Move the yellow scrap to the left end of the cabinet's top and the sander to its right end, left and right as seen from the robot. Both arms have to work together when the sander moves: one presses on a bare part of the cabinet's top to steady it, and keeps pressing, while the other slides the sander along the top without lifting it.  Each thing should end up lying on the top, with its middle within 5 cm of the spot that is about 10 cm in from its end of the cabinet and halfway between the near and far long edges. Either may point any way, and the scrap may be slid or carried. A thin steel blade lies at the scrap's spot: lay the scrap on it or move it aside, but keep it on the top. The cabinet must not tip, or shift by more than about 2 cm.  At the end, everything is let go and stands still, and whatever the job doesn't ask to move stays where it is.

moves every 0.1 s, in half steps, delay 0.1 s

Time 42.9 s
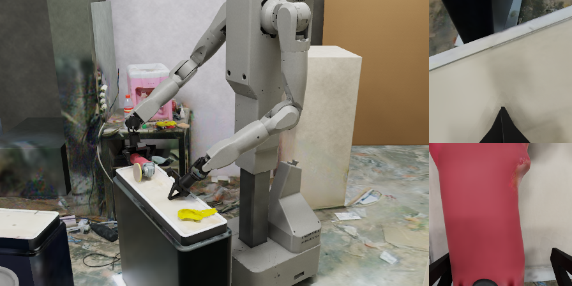C519 R403704760514595472413499451089e468597835 L451709671429569490486500599000e582622709 E500555

R507464512 L495480482
R495434518 L521464468
R480418534 L546446452
R477418538 L565458435494496506500
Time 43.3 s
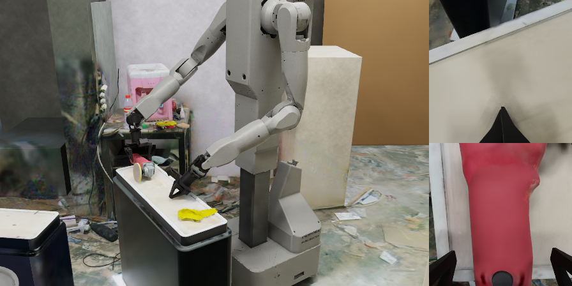C519 R405696761517595472414501449089e468595840 L453707672431572493487498599000e584621708 E500555

R485426533 L569478428492496504500
R491434528 L562486435493496503500
R496446521 L556484441492498504500
R498458518 L547482443494498506500
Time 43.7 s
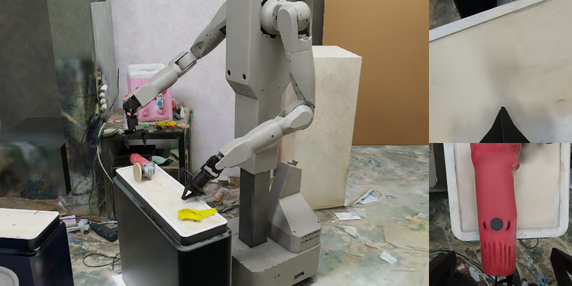C519 R400681766516595473414500450089e465588849 L468706664432573492486498599000e597621706 E500555

R500468514 L544484445492498504500
R502484511 L523482451492496504500
R503496507 L514484454492498504500
R504502505 L509486458494498506500
